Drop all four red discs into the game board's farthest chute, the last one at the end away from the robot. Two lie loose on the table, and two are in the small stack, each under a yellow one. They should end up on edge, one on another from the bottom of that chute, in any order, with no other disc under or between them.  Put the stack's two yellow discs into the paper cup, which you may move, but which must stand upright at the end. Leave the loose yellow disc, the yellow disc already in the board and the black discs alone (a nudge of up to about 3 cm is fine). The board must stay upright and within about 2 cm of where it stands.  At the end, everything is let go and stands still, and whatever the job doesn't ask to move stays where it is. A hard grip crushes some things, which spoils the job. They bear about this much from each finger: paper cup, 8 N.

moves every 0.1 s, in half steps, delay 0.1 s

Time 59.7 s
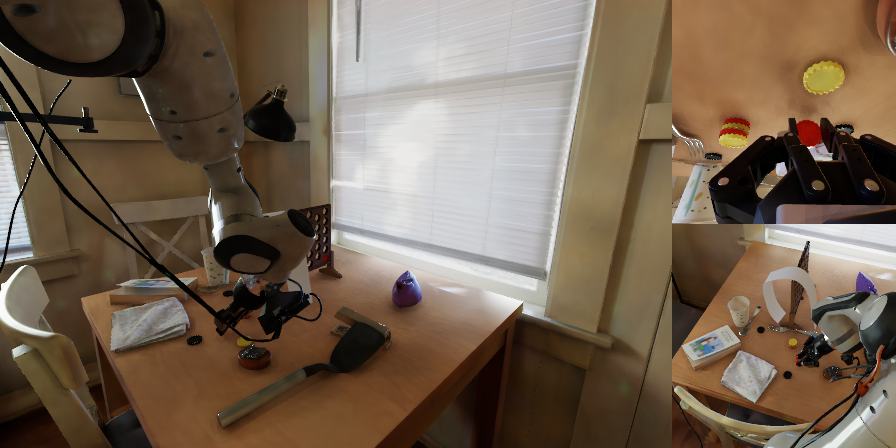C513 R434601425445578529453500412031e439465331

R498508501
R498506501
R498506501
R499506503
R501504502502500499517
R503504501502500499517
R503502503502500499517
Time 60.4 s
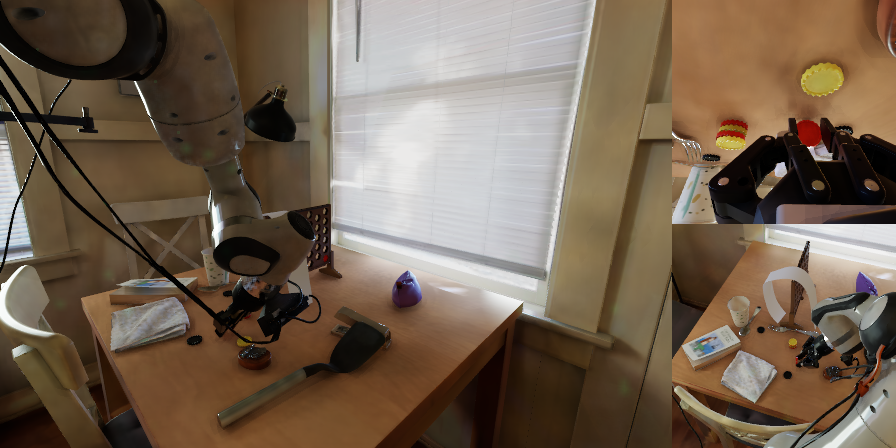C513 R434602425445578529453500411035e439465332

R503502503500502500510
R503500503
hold
hold
hold
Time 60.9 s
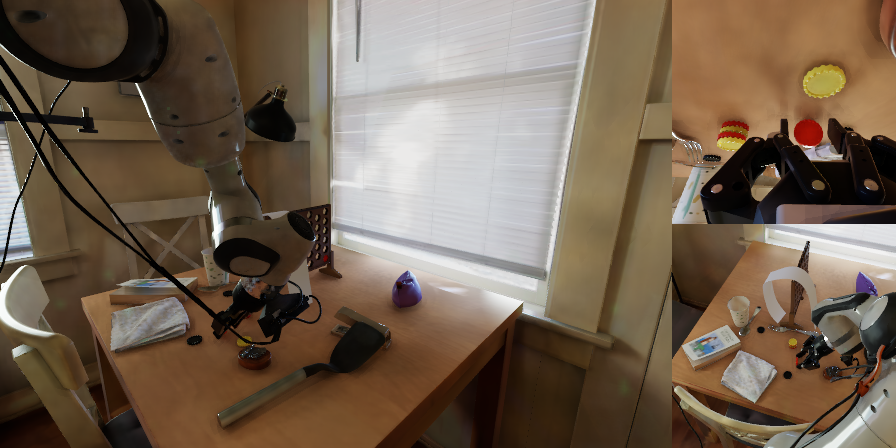C513 R434602425445578529453500412048e439465332

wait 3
R500486500493514498508
R500472500485530495508
R497468499480540492506
R493466492478544491500
R489468487472546489500
